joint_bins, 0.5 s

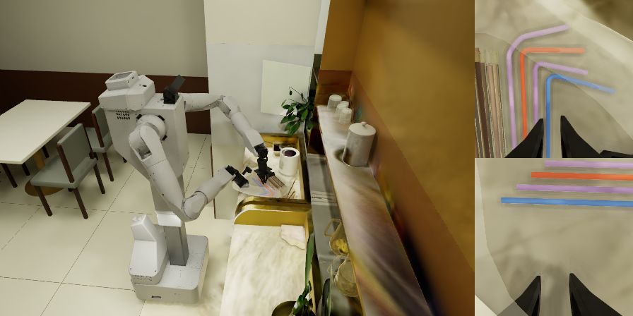R joints -34 -25 75 97 -68 -38 -39, 499 125 17, 50 39 -77, 61 -79 0, 25. L joints 76 39 -104 -88 76 54 3, 616 97 77, 14 -19 -97, -81 -59 0, 15. Torso joints -135. Base. Camera 605 -1500 1355, -8 82 -56, 99 10 0

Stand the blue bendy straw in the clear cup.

122 126 136 127 125 137 129 70 120 127 134 135 116 129 136 45 128 128 128 128
